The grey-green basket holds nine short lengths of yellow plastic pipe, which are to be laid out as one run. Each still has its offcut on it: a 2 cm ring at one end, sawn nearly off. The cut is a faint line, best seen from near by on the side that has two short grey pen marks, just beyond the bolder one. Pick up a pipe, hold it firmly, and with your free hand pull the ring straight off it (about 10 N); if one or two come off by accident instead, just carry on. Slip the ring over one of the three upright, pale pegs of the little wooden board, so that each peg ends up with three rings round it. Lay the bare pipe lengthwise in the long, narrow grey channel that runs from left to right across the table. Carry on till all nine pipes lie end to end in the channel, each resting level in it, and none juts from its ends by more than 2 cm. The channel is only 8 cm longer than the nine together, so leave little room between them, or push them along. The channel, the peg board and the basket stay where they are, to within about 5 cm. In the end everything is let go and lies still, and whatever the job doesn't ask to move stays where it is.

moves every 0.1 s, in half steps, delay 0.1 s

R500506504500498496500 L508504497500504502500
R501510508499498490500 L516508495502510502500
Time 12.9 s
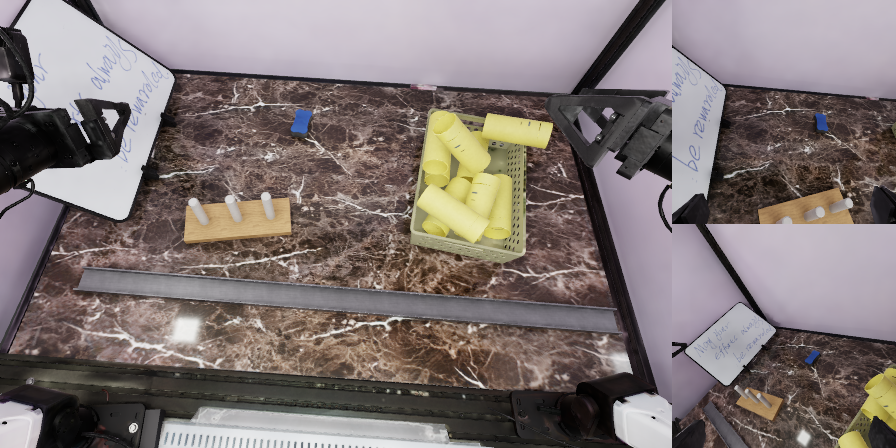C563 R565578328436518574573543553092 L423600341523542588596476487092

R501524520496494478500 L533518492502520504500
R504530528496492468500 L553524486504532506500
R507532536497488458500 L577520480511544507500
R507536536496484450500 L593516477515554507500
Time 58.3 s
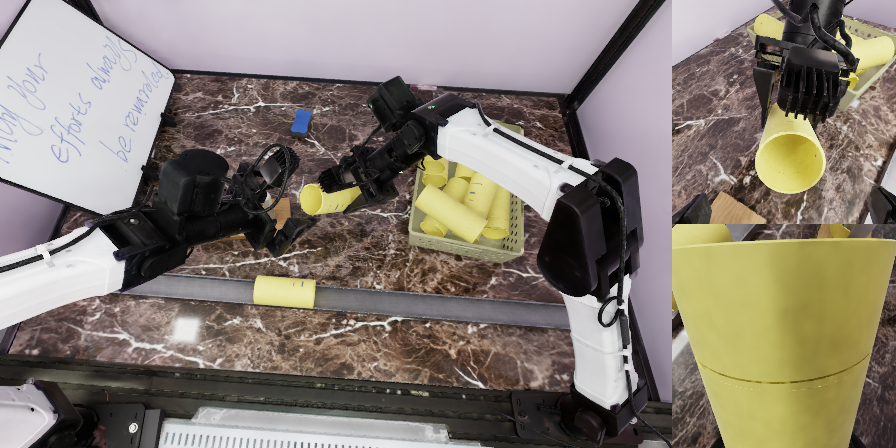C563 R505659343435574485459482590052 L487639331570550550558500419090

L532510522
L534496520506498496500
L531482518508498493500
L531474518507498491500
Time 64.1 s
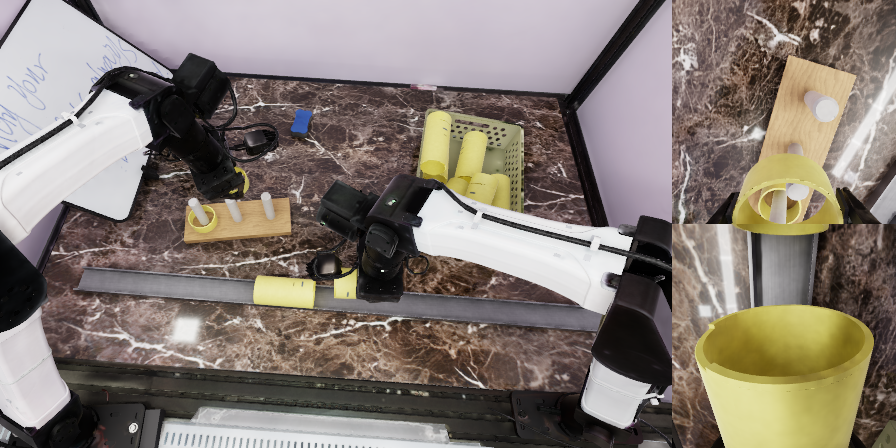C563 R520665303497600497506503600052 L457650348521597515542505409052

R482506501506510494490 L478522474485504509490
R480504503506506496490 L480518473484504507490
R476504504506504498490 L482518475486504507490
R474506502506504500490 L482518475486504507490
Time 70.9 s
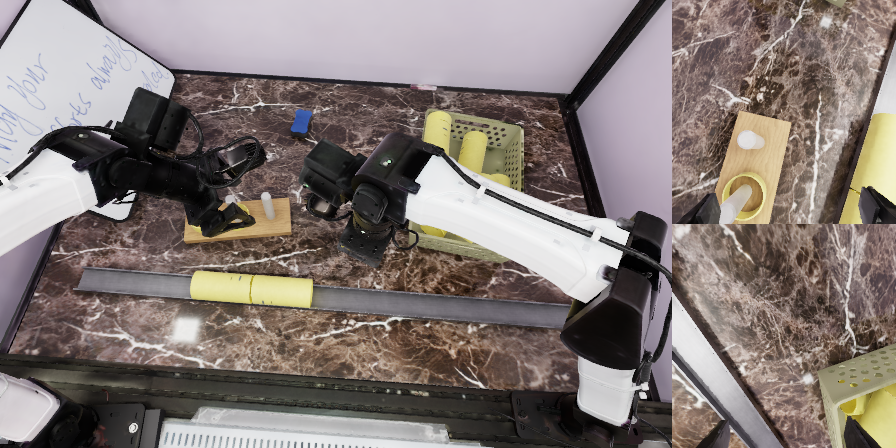C563 R522649323505597523546477586064 L465643334561576521536497407079

R560470530493506509500 L545426489519504460506
R573470533491508509500 L547430479519504458500
R558472522493504509500 L543432483517504465500
R566472523492506507505 L543430487519504464505
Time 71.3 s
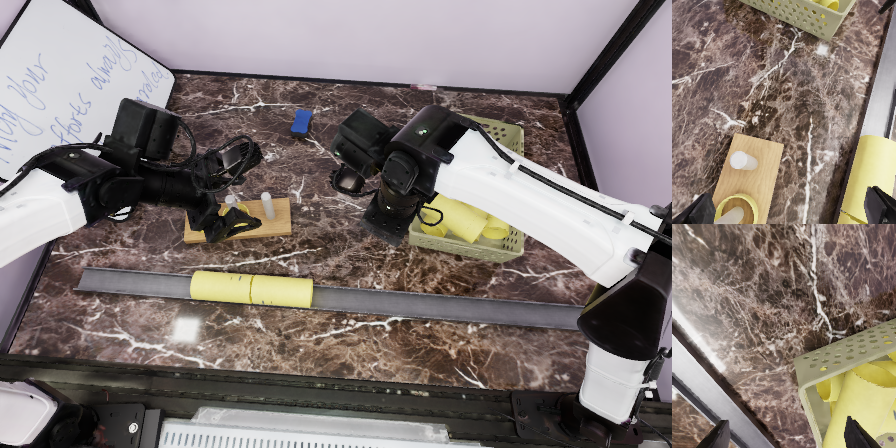C563 R532647330506597522552478583064 L469639331570566525535497407085

R568472521492504507505 L541428489519504464505
R574472525490506507500 L539432483517504465500
R559474516492502507500 L533436486516504471500
R566470521492506507500 L531436490516504473500
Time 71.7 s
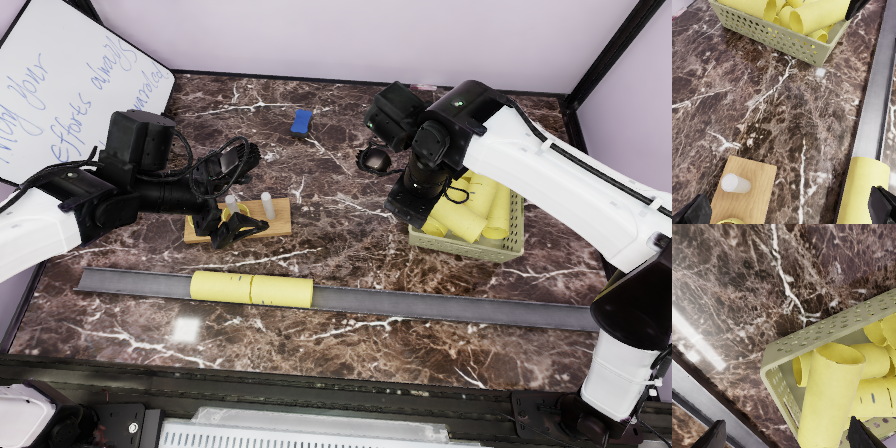C563 R542645336507598519557480580069 L472636330577557527535497406090

R562466524493504509500 L527440492514504477500
R566462529495506508500 L523448490512504479500
R552460526497504510500 L521452488511504481500
R550466524497504510500 L517454489509502483500
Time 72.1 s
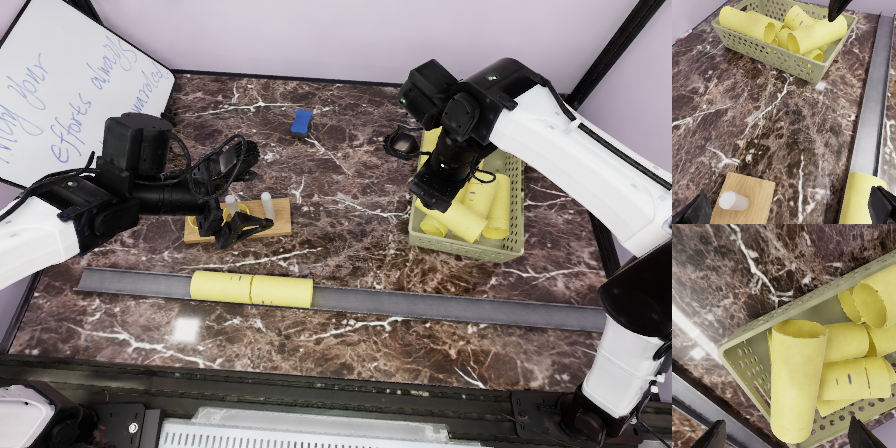C563 R552642341509598517561481577069 L474634330581552528534498406090

R539472517495502508500 L515456491509502487500
R535476515495500508500 L515456491509502487500
R527480512495500508500 L513458491509504489500
R525492510492500507500 L511460491509504489500
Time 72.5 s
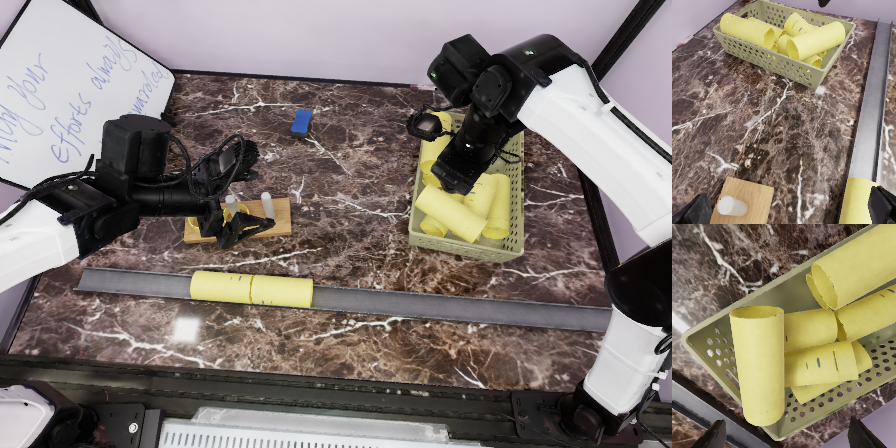C563 R559638345508598517564481575069 L475633330582550529535498406090

R519498507492498507500 L510466493507502491500
R512500505492498507505 L508476495506502494500
R510500505494498506505 L504492498
R511498507495498508500
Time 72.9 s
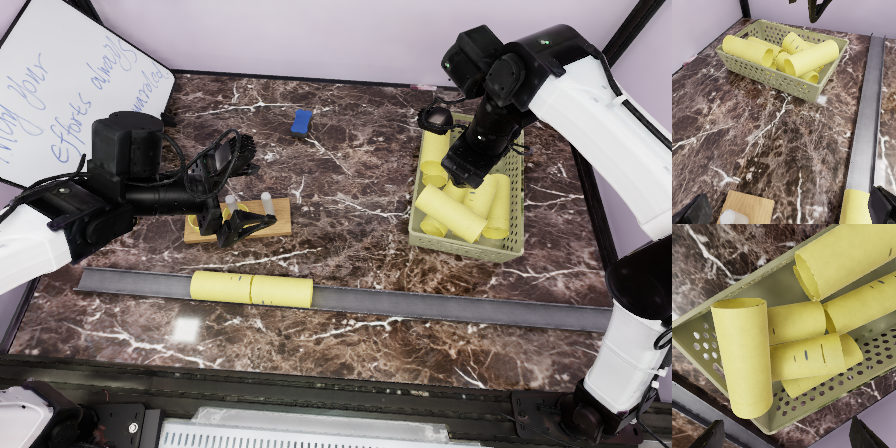C563 R562638346509598516565482574073 L476628329584545530533501406090

R513498509495500508500 L498506500
R513498509495500508500 L498508500
R506500506495498508500 L498506502
R500500500494498506500 L498506502
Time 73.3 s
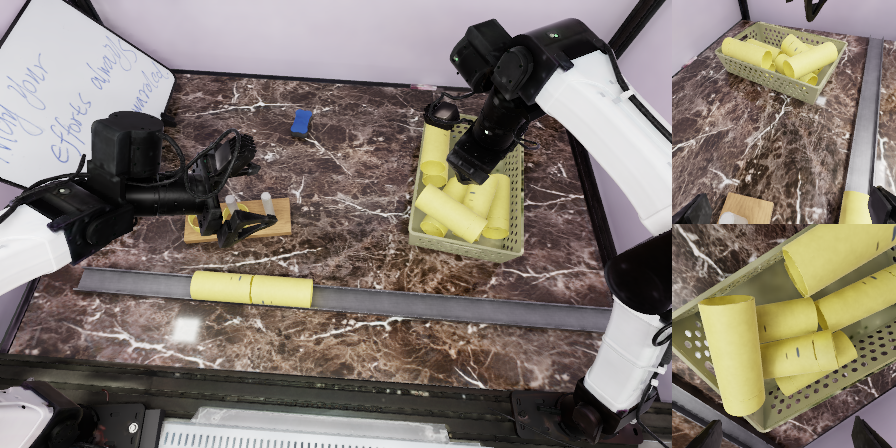C563 R565637348509598515566482573073 L476628328584545530533500406090

R496502498494496506500 L498504502
R494502498497496508500 L498504502
R494502498497496508500 L500504502
R494502498497496508500 L500504502
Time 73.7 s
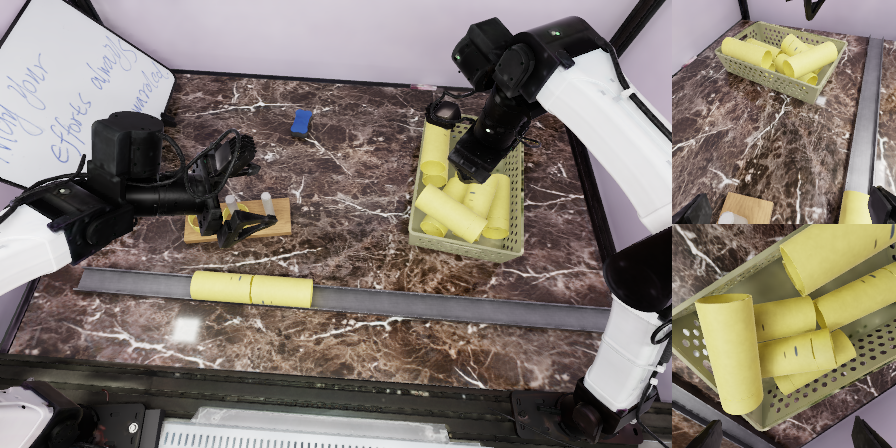C563 R564637348509599515566483573073 L476628328584545530533500406090

R496502498496498506500 L500504502
L498504502
L498504502
L500504502
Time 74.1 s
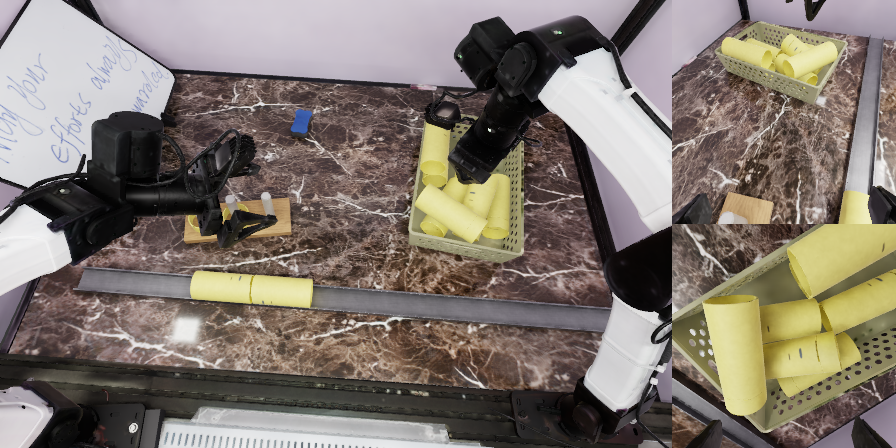C563 R564637348506599513566486574073 L476628328584545530533500406090

L500504502
L500504502
hold
hold
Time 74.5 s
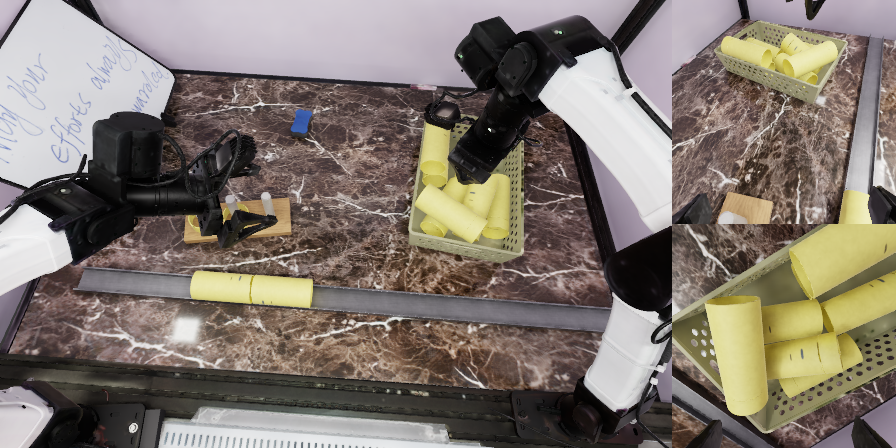C563 R564637348506599513565487574073 L476628328584545529533500406090

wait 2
R498510496496500502500
R493518492492500505500
R485542485481498509500
R478566476471498514500
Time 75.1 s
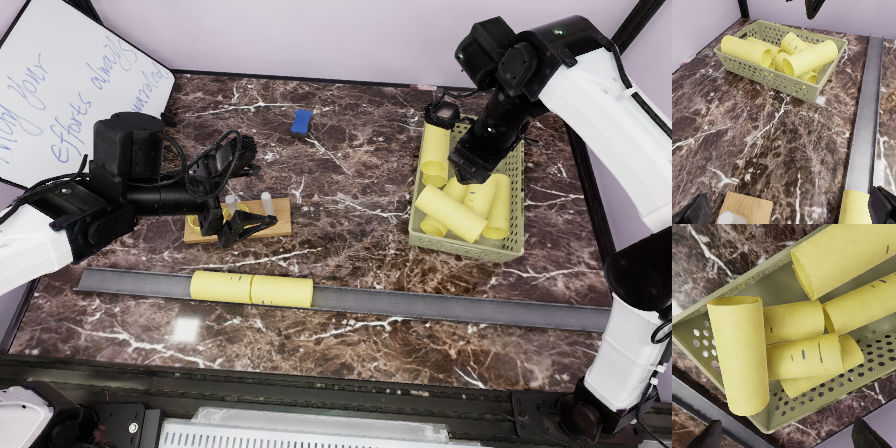C563 R563638347504599512566489575073 L476628328584545529533500406090

R474590470465498517500
R473600466463496517500
R474578474473498516500
R477566484483498513500
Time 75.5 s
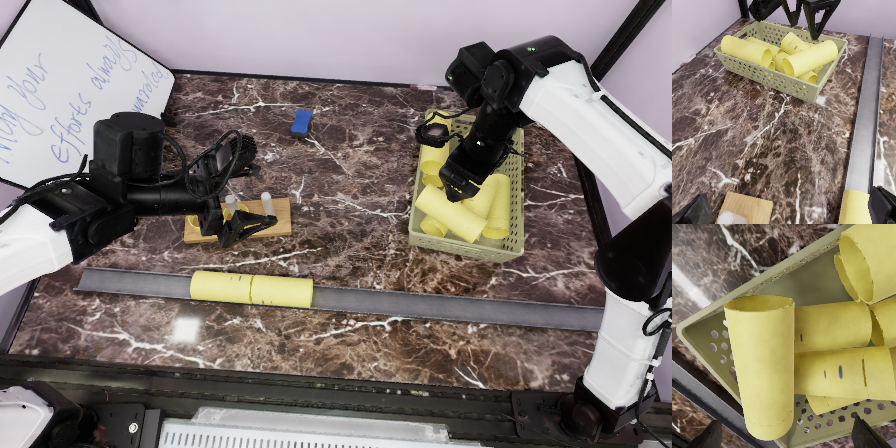C563 R561651343498600495566505575073 L476628328584545529533500406090

R481556487489498511500
R485554489493498509500
R487546491494498506500
R489542493496498504500
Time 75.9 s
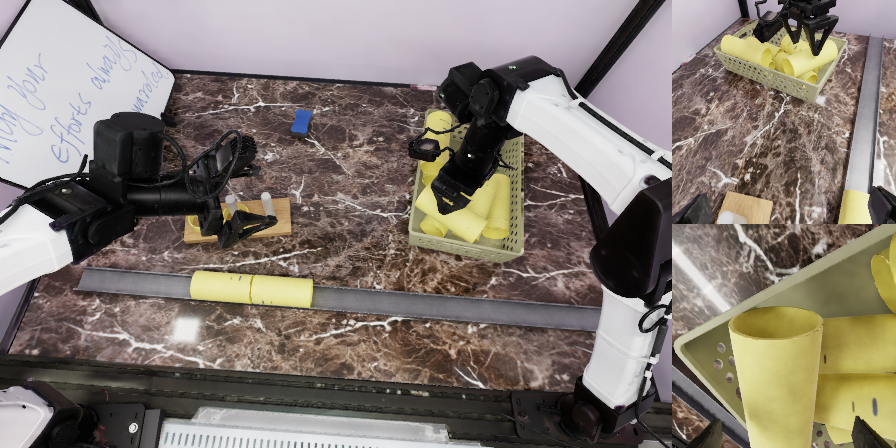C563 R559658342495599491565510575073 L476628328584545529533500406090

R491534493
R491534493
R493532490
R493528490
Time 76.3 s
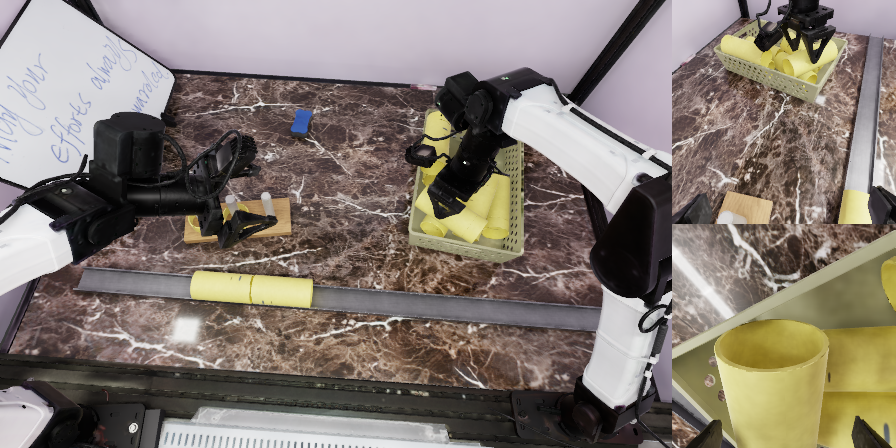C563 R559661342494599491565510575073 L476628328584545529533500406090

R495528488
R495528490
R495522490
R495516490
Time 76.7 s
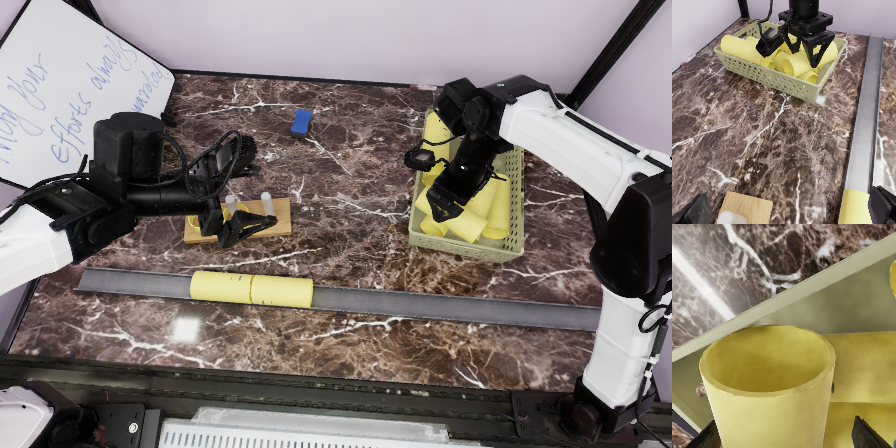C563 R559664342494599491565510575073 L476628328584545529533500406090

R495512488
R497512488
R497510488
R497506492
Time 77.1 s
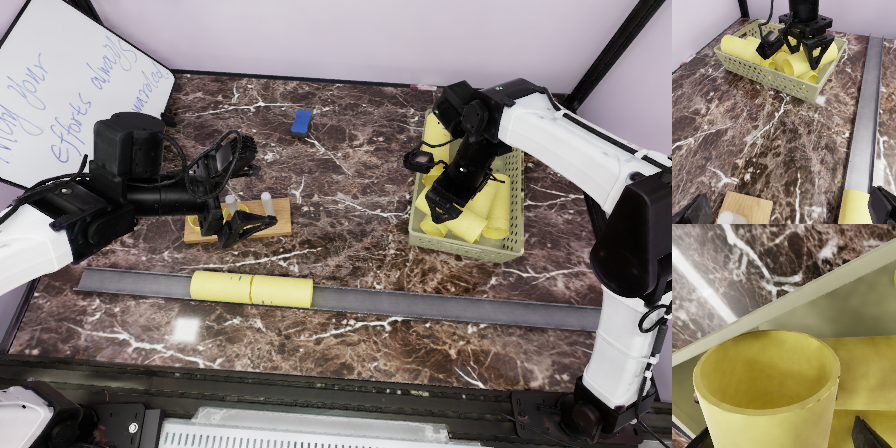C563 R558665341494599490565511575073 L476628328584545529533500406090

R498502496
hold
hold
hold
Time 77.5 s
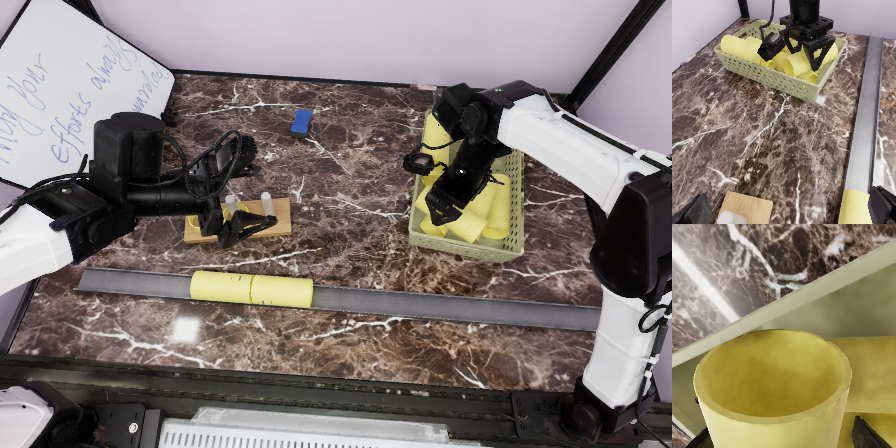C563 R558666341493599490565512575073 L476628328584545529533500406090

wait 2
R500500500500500500460
R500500500500500500460
R500500500500500500460
R500500500500500500460
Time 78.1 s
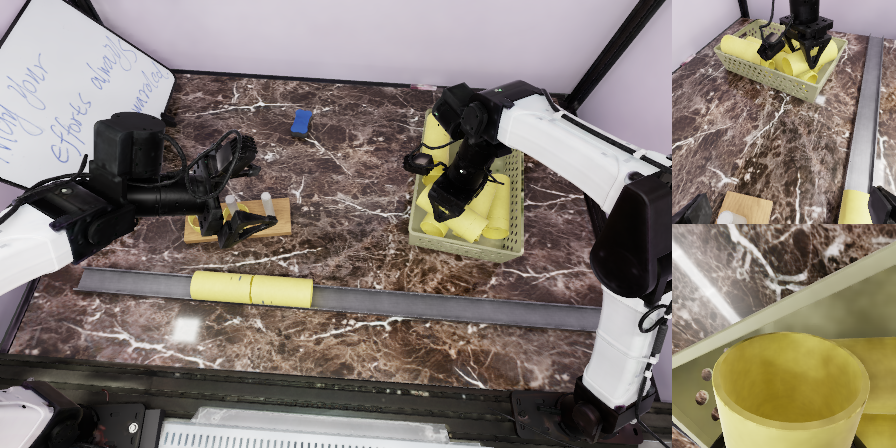C563 R558666341493599490565512575052 L476628328584545529533500406090

R500500500500500500460
R500500500500500500460
R500492500
R500484500
R498466500
R498446500500502500490
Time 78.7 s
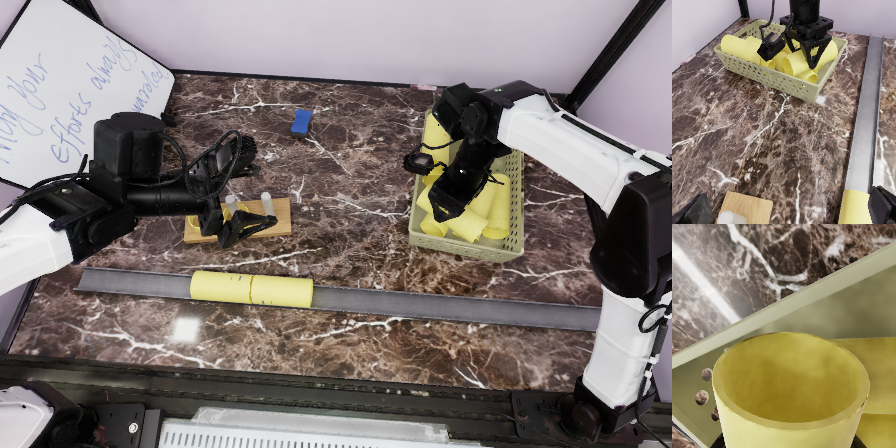C563 R558665341493599490565512575052 L476628328584545529533500406090

R486432503498510504490
R476430504496518506490
R460442499491532509490
R445456494485542509490
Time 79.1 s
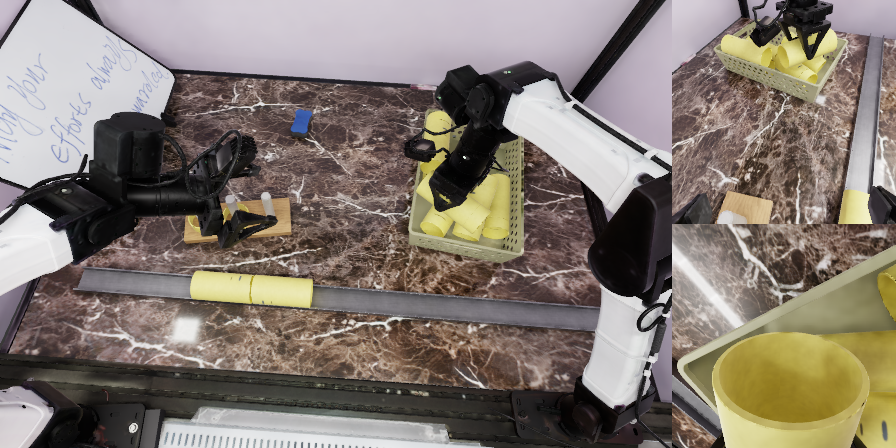C563 R555657343490599492568513572052 L476628328584545529533500406090

R435466491483550511490
R431468491481556513490
R429466493481560513490 L502502498504498502500
R430462497483562515490 L504504498508498503500
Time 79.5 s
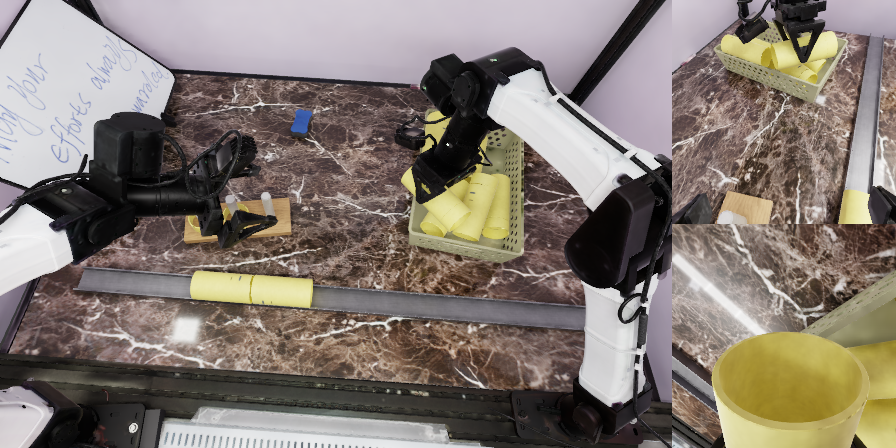C563 R545654343482598488581522554052 L476628329584546530533500406090

R428462499483562515490 L510510495521496507500
R428464497483562515490 L517514489531496510500
R426466501483562517490 L523520484543494513500
R424470504483562517490 L521522484551490514500
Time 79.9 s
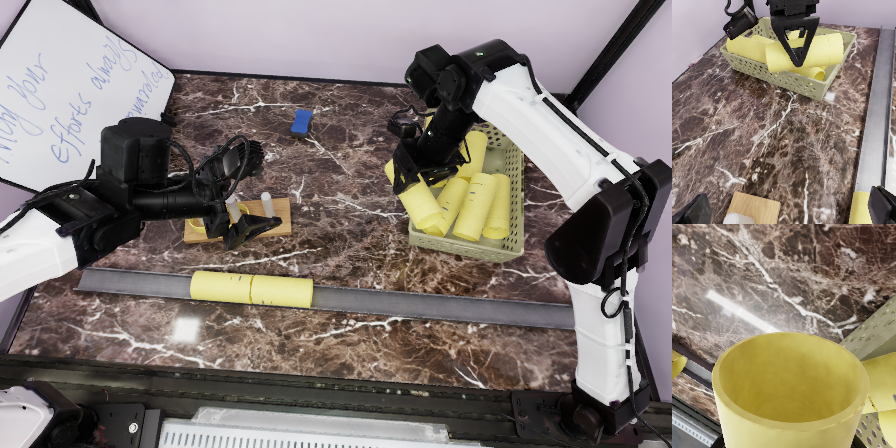C563 R534651344472595488591531526052 L479632327580547536534512407090

R424474506483562517490 L519514491559488516500
R423478512485562517490 L518508497563486513500
R419482516487562519490 L518502501565486513500
R417482520489562521490 L516502501565484513500
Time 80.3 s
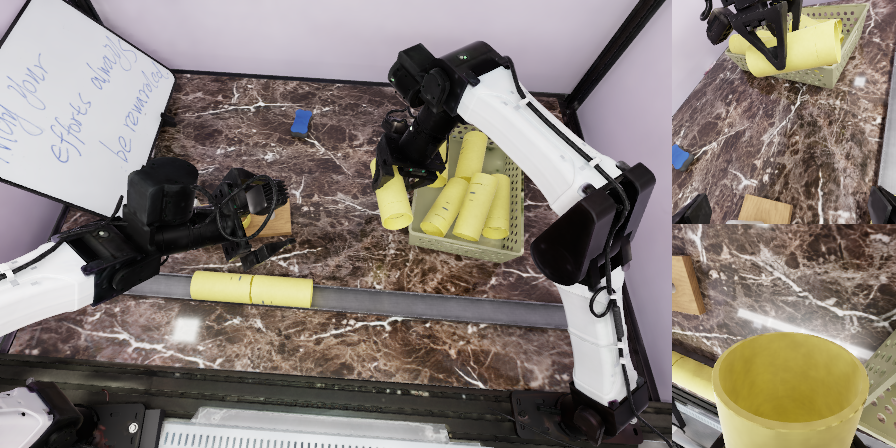C563 R525651343465593488594535502052 L483637324575545548534535413090

R415482522491562521490 L516498503565484513500
R415486522491562521490 L514502505565484513500
R421492520489560519490 L511506511561484512500
R429492519489554519490 L505508514555484512500
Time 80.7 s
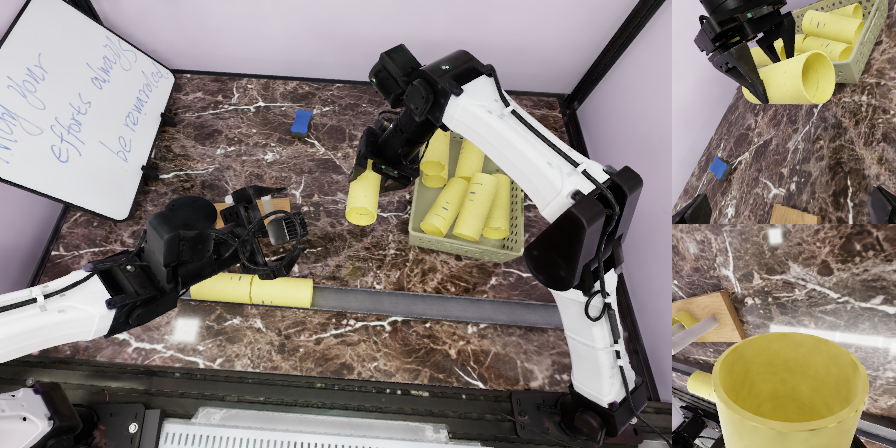C563 R514651345457590494588540476052 L487638323570536562533560427090

R439486520493548519490 L501498516549486508500
R449486522495540516490 L499488514542488505500
R457486519497534514490 L499486512536490503500
R463478517499528514490 L496490506530492502500
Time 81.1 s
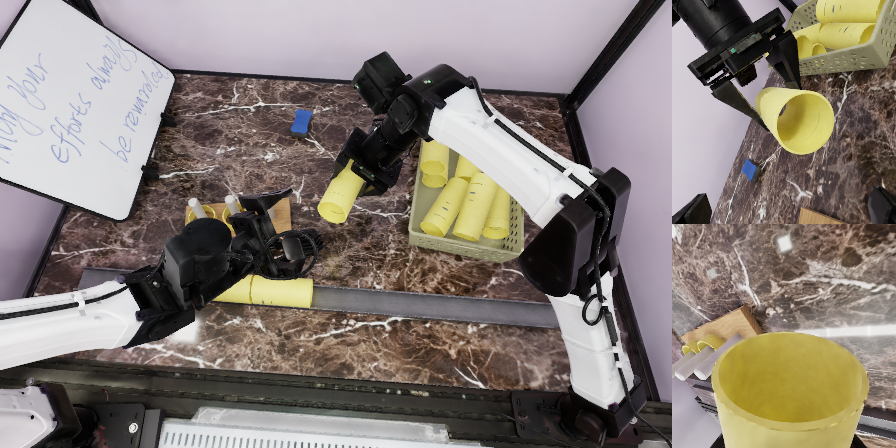C563 R507652346452588499580543458052 L488639325566527571532575442090

R467482514499524512490 L498496502524494502500
R471484512499522510490 L496500498520496503500
R473482512501520510490 L496500498518496503500
R473484512501520508490 L496502496518496503500
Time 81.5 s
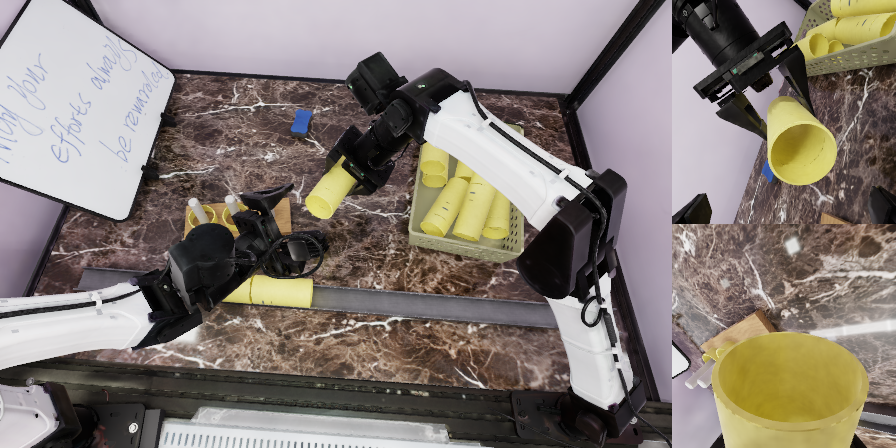C563 R504651347450586502574544450052 L489638327563521574532581450090

R477486512503516508490 L496504494514496503500
R483486511502512506490 L495506492510498501500
R489488513504508504490 L493506490506498500500
R493488513504506504490 L493504490
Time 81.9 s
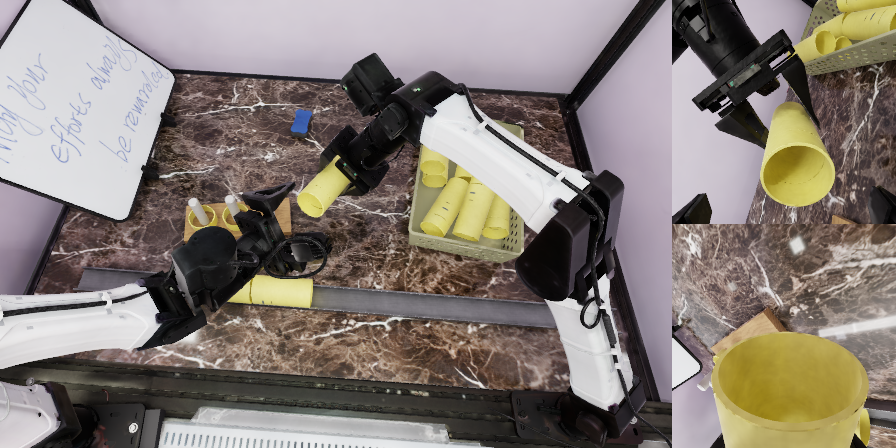C563 R502651347448586503571545446052 L489638327562518576531584455090

R493488513506506504490 L493508488
R493488513506506504490 L493510488
R495488510506504504490 L495510490
R497490508 L498502494
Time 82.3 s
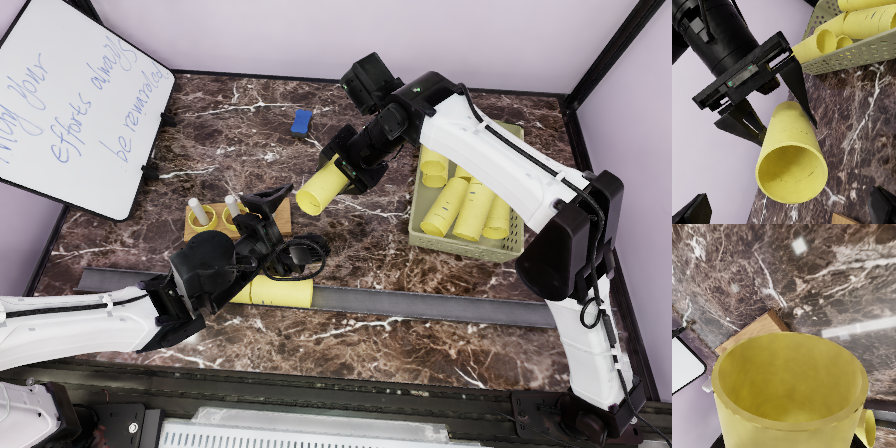C563 R501651348447585505569546445052 L489639326562518576531584455090

R500492504
R502494500
R502494500
R502492498
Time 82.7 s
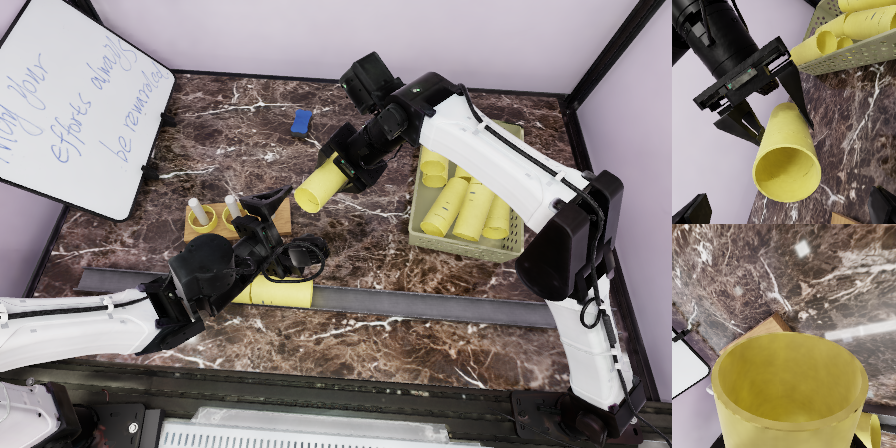C563 R501652348448585506569546444052 L489638326562516577532584456090

R500486500
R500486500
R500486500
R500486500
R500486500
R500486500 L500504504500502502500
R500488500 L503506510500504502500
R500488500 L505510520500506502500
R500490500 L508514529498508502500
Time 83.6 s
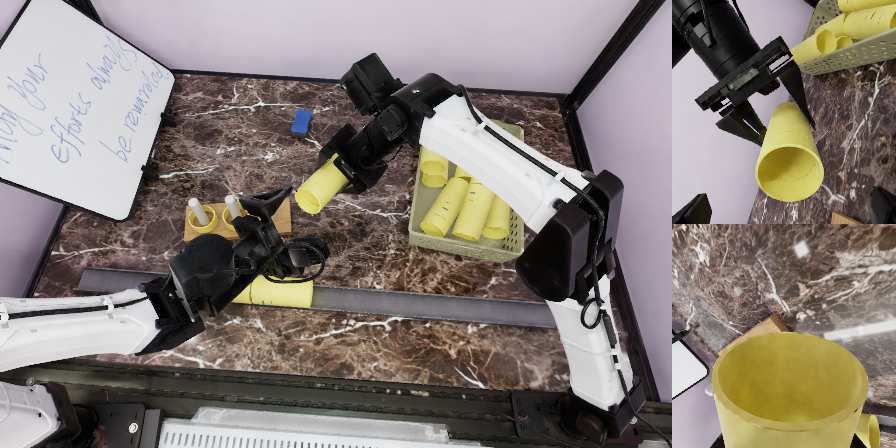C563 R501651348448585506569547445052 L489639326563517576531584456090

R500494500 L515512535500510500500
L519498541502508496500
L525484538504508494500
L522474530505508492500
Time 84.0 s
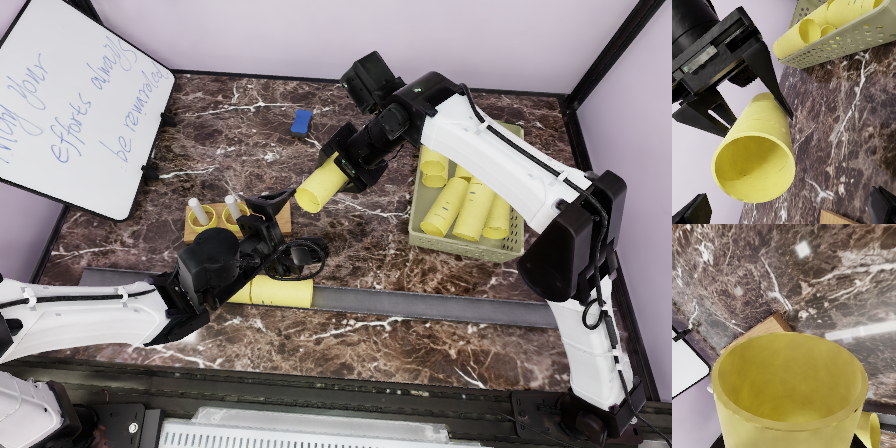C563 R501650348447585506569547445052 L489645330564522574527584452090

L520472529505506492500
L518474529505504492500
L520478531506504494500
L518478529506502494500
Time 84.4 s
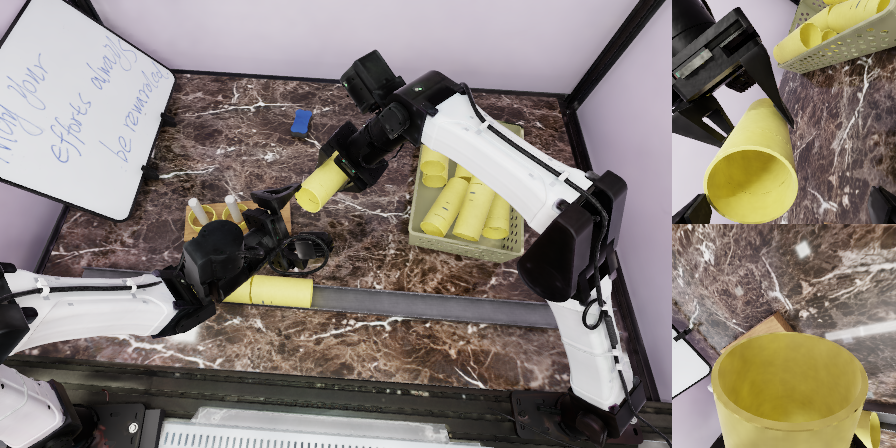C563 R501650348447585506569547445052 L491645332565521573527584452090

L514478527506502494500
L514478527506502494500
L512478523506502494500
L510476521504502494500
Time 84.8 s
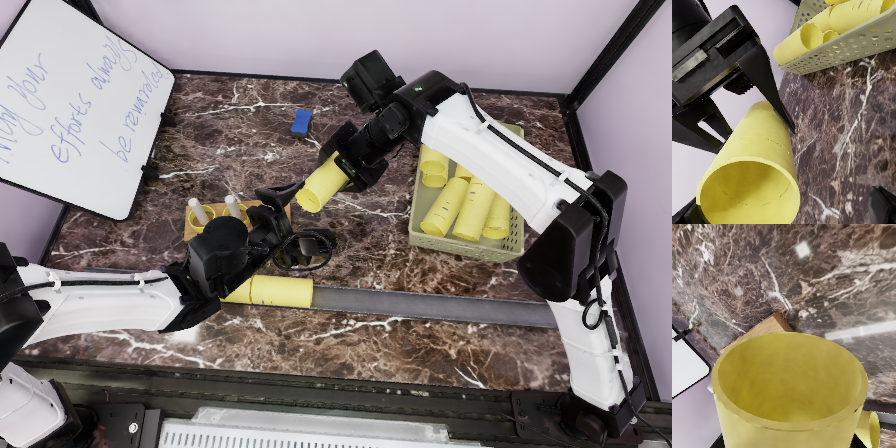C563 R501650348447585506569547445052 L492646333565521573527584452090

L509476517504502494500
L509476517504502494500
L507476518504502496500
L507476518504502496500
L505480516
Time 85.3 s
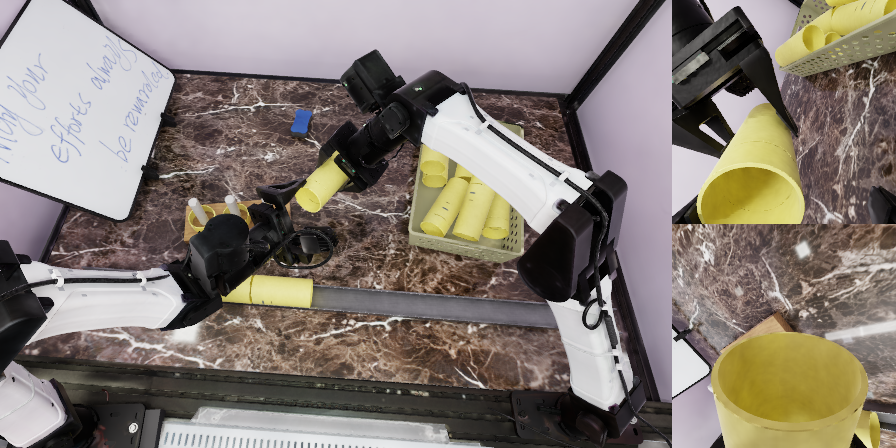C563 R501650348447585506569547445052 L493644334566519573528584453090

L503492508
hold
L500506500
L500506500
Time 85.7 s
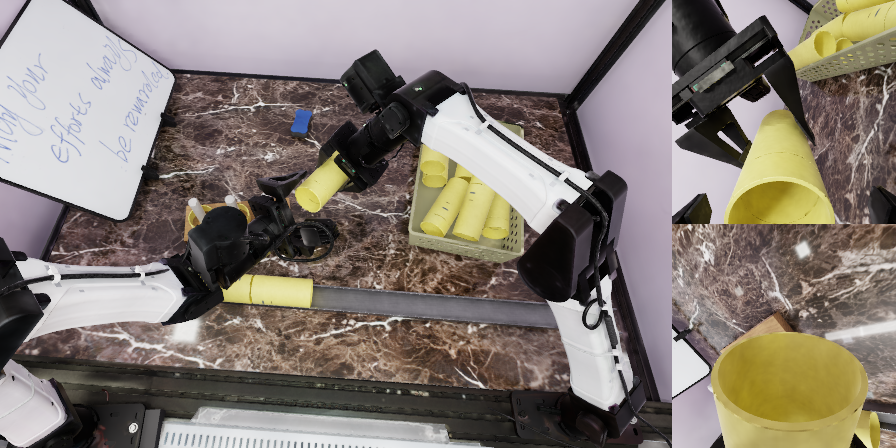C563 R501650348447585506569547445052 L494642335567517572529584454090

L500506500
hold
hold
hold
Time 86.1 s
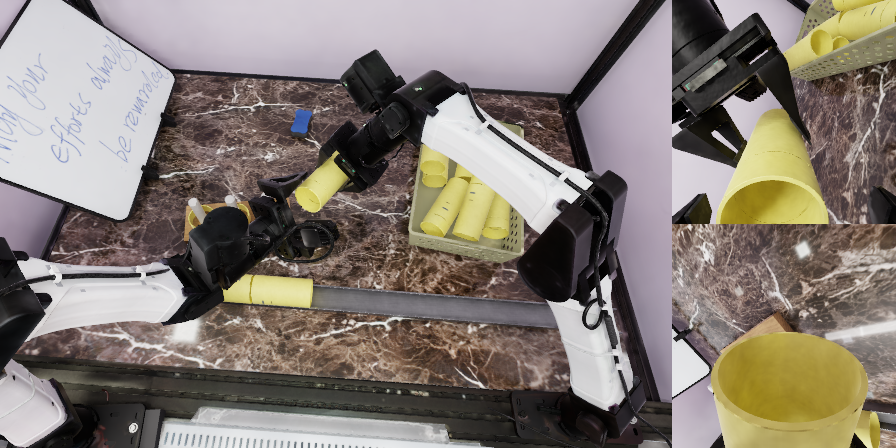C563 R501650348447585506569547445052 L494643335567518572528584453090

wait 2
L500496500
L498494502
L498490502
L498486502502498498500
L498484502
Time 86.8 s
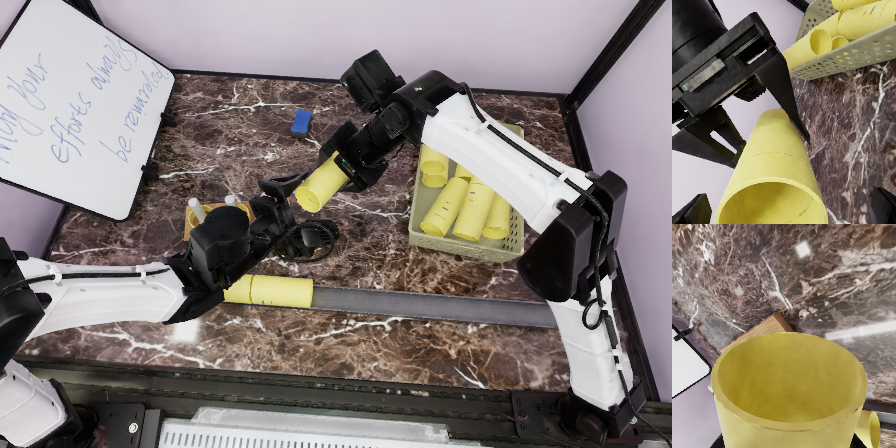C563 R501650348447585506569547445052 L494643336567519572527584453090

L496480502
L496480502
L496482502
L496482502
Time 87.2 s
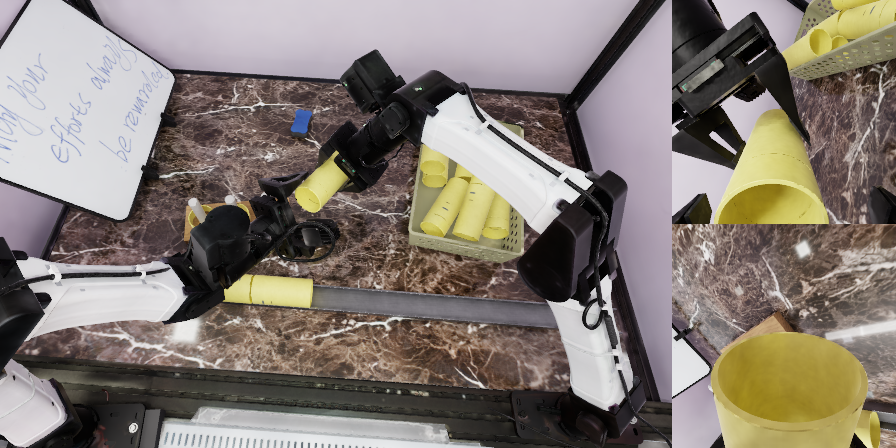C563 R501650348447585506569547445052 L494643336567519572527584453090

L496480500
L496480502
L496480500
L496482500
L496482500
L496482500
L498488500
L498496500
